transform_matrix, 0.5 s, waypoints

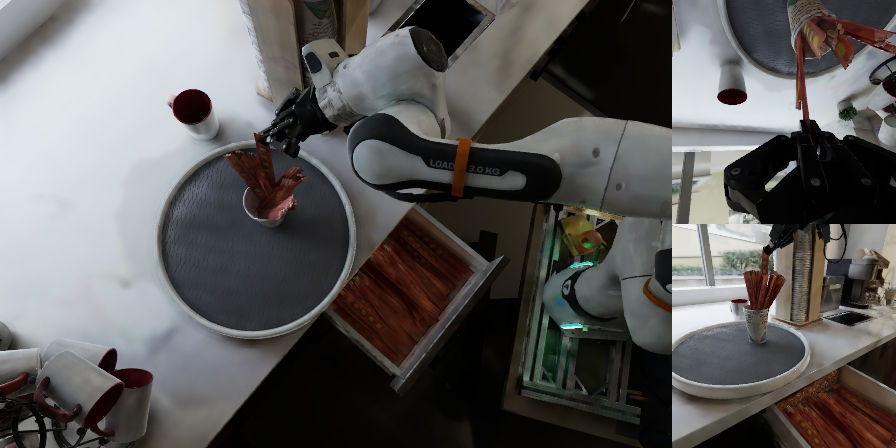R 731 -50 318, 68 23 -70, -14 97 18, 5. Camera 524 262 1131, 6 -23 -97, -97 -26 0
matrix: -0.721 -0.144 0.678 0.731 0.023 0.973 0.230 -0.050 -0.693 0.182 -0.698 0.318; gripper: 0.005

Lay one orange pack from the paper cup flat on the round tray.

matrix: -0.738 -0.143 0.659 0.727 0.032 0.969 0.246 -0.055 -0.674 0.202 -0.711 0.486; gripper: 0.000
